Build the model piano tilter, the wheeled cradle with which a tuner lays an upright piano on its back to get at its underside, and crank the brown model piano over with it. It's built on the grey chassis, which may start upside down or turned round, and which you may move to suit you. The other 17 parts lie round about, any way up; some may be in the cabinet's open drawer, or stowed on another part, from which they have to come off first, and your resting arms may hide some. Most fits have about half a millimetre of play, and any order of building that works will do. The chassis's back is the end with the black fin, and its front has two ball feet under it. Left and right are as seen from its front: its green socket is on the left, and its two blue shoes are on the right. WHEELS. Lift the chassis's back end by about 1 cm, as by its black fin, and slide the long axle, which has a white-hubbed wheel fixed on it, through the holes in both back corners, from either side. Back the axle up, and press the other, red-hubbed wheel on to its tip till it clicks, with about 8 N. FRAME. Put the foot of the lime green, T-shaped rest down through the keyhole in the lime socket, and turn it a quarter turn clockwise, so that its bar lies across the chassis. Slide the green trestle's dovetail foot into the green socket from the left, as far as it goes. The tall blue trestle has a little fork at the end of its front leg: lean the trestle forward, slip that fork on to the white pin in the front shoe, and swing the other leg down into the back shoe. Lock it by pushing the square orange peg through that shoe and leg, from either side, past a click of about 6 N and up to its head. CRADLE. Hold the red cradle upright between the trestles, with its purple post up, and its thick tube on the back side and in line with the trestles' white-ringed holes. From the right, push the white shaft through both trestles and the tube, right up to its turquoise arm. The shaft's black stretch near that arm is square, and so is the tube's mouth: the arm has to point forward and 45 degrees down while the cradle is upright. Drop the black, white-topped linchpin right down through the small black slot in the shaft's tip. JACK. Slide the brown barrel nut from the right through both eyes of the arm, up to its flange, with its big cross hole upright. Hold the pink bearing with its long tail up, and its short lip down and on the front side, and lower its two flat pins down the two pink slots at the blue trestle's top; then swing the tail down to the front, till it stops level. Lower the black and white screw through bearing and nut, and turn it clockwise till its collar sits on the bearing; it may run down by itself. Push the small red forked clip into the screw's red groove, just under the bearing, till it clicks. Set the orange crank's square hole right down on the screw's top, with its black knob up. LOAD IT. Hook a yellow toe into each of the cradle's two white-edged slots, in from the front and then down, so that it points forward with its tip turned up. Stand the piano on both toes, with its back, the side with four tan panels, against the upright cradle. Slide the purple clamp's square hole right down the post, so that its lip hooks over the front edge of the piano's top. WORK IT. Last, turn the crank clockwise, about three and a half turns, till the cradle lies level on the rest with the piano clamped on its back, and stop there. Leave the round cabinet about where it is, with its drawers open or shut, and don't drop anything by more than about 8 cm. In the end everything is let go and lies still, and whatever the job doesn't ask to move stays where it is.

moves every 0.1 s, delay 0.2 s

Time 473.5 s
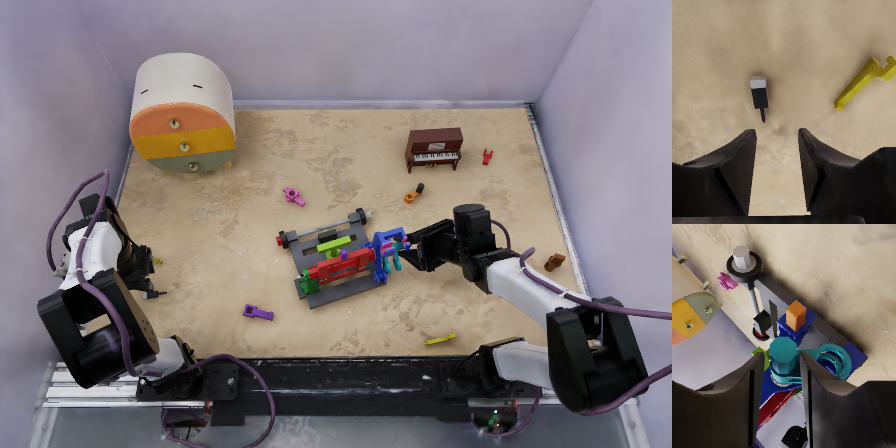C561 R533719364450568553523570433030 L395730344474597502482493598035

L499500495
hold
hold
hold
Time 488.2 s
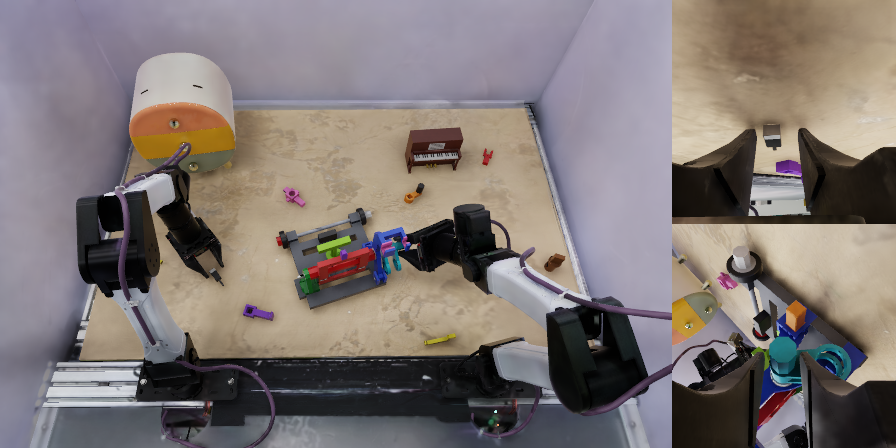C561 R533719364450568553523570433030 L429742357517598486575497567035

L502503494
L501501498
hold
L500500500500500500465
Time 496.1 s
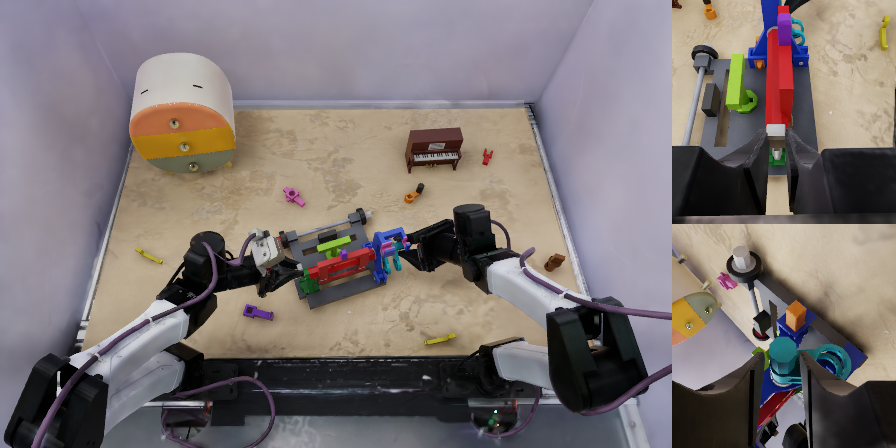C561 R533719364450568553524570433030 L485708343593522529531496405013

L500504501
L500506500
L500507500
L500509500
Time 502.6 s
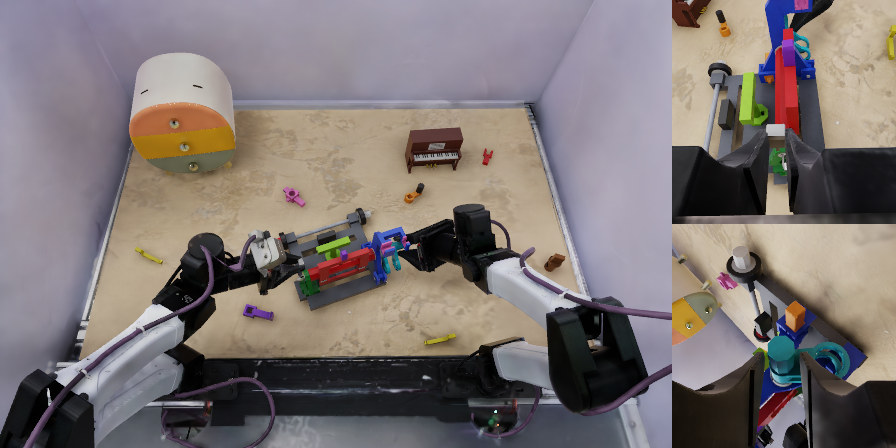C561 R533719364450568553524570433030 L485702343592519533533504406013

L499508496
L500504498
hold
hold
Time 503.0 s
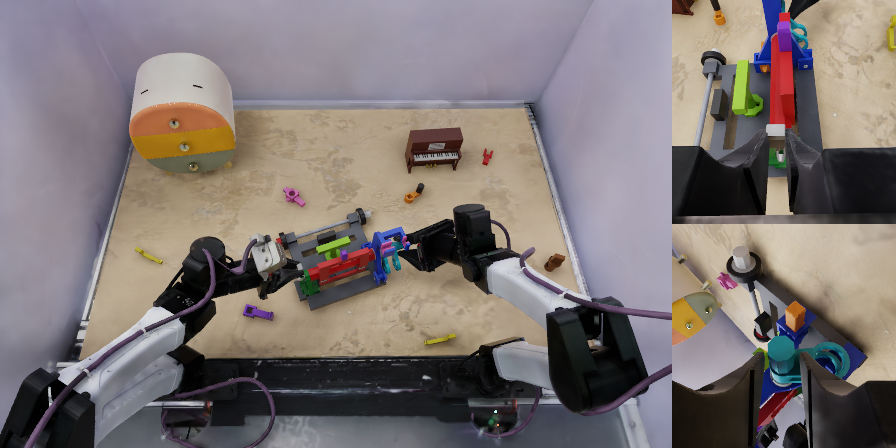C561 R533719364450568553524570433030 L485706342592522533534502406013

hold
L501500498
L501501497498501500490
L501501497
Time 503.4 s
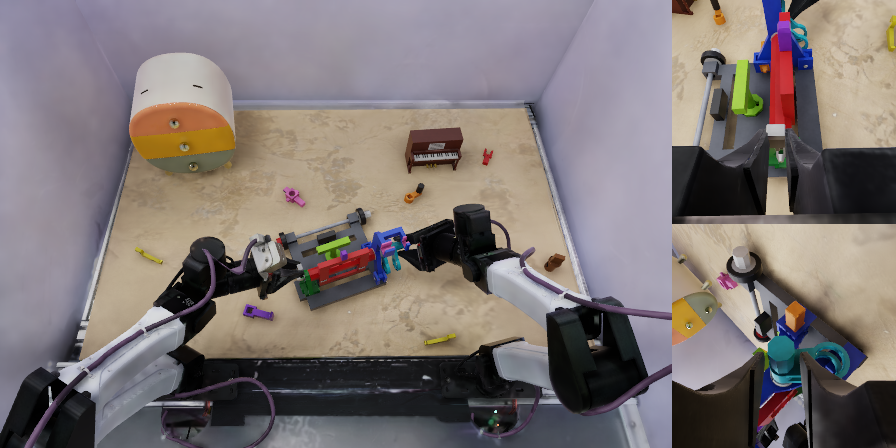C561 R533719364450568553524570433030 L485706342592522533534501406013

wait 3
L500502499
L500503499
L500503499
L500504499500500501490
L499504499
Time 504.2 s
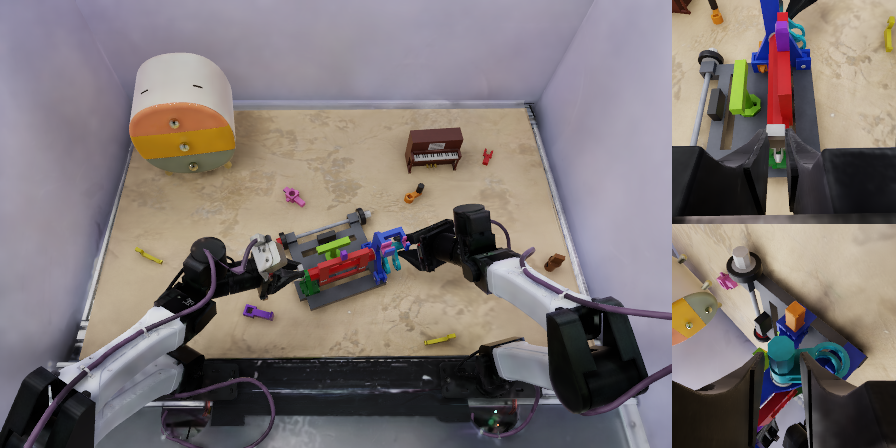C561 R533719364450568553524570433030 L485706341592522533534500406013

L499505499
L499504500
L499502501
hold
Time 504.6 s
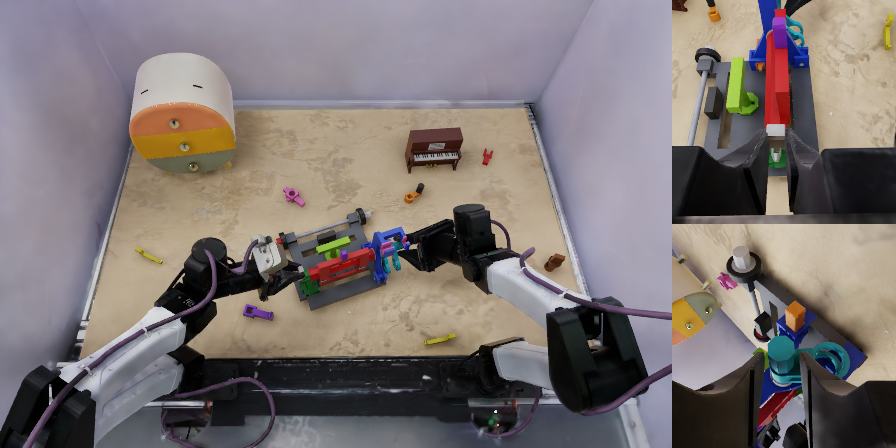C561 R533719364450568553524570433030 L485707341592523532533500406013

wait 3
L499502502
L499504502
L498506502
L499506502
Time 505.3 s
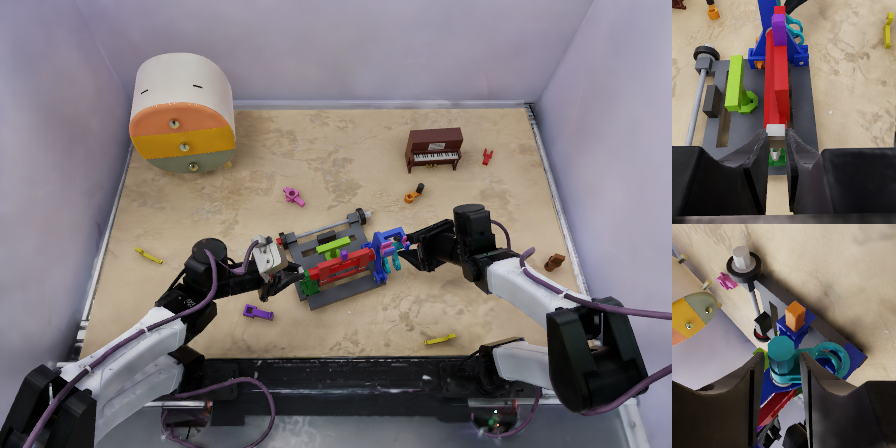C561 R533719364450568553524570433030 L485708341592523532533499406013

L498507502
L498509502
L497508502
L498506503
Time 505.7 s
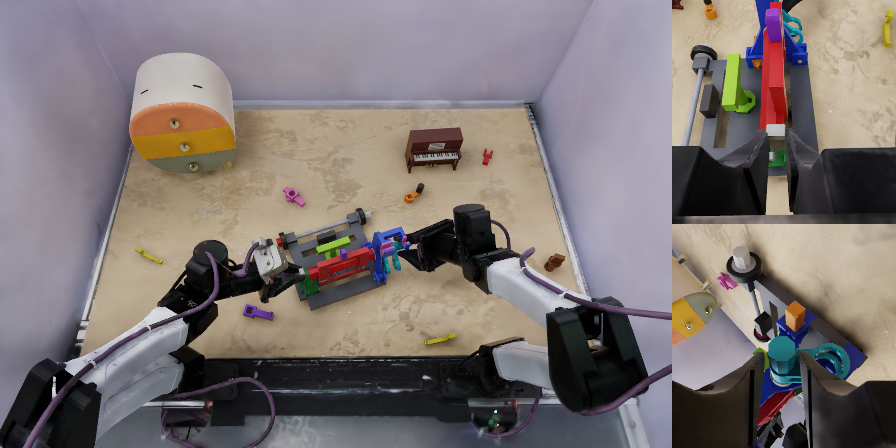C561 R533719364450568553524570433030 L485710340592523531532499405013

L498501504
L498499505
L498497505
L498497504
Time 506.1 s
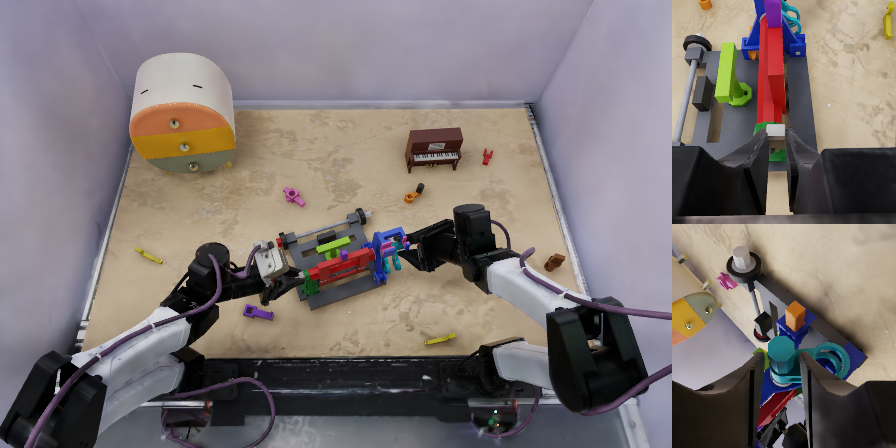C561 R533719364450568553524570433030 L485712340592524531532498405013

L498498504
L498498504
L498498504
L498498503
L499499503
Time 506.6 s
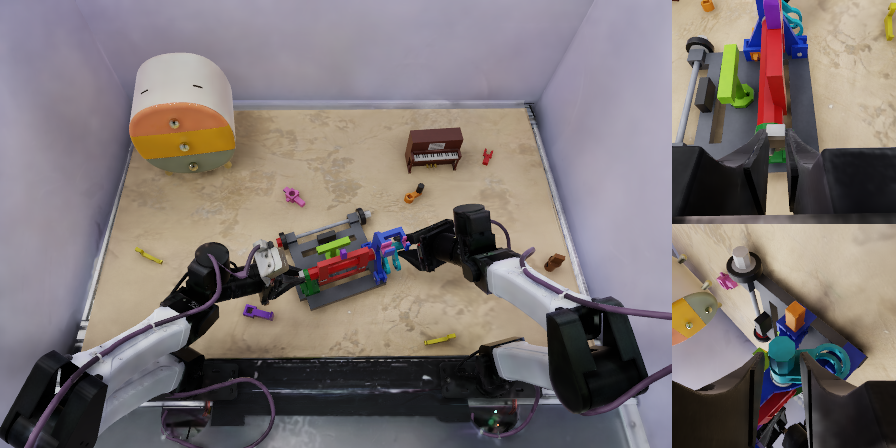C561 R533719364450568553524570433030 L485712340592523531532499405013

L499499503
L499499503
L499499502
L499499502
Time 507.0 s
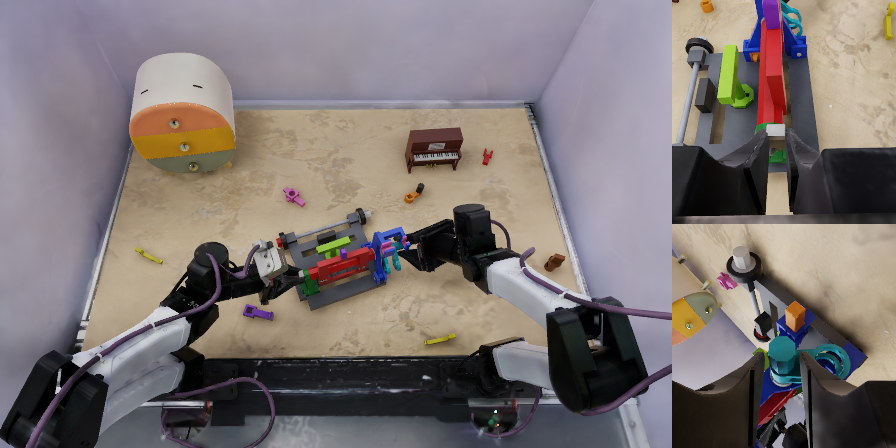C561 R533719364450568553524570433030 L485712340592523531532499405013

L500499502
L500499502
hold
L500499502
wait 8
L500497500499499498490
L499494499498499497490
L499491498497499495490
L499487498496499494490
L500484498496499495490
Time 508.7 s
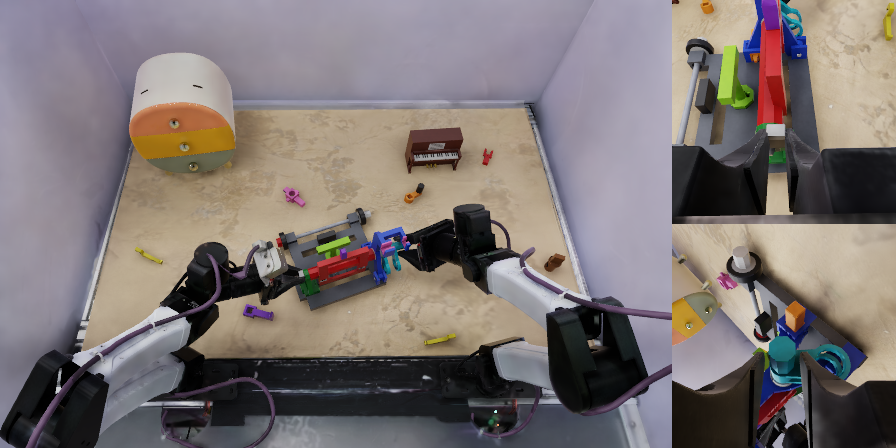C561 R533719364450568553524570433030 L485712340592522531532499405013

L500482498497500496490
L500485500498500498490
L500488502497501499490
L501495501495502500490
